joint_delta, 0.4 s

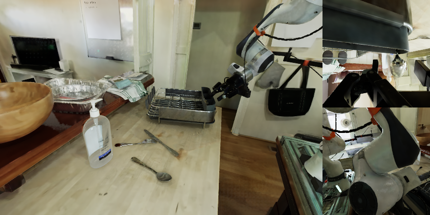R joints -47 13 -1 -136 68 112 -144, 443 -205 184, 57 64 -52, -73 68 4, 54. Camera 400 606 484, 35 -82 -44, -91 -41 4

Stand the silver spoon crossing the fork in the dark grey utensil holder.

R480408476502446431572529
